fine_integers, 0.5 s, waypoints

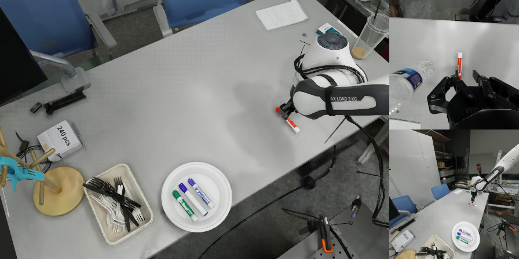R 540 -278 74, 0 -1 -100, -3 100 -1, 48. Camera 277 276 934, 40 -24 -89, -53 -85 0
53967,-27838,7433,510,-31399,83,4835

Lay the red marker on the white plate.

54468,-29195,6205,475,-31430,-73,4784
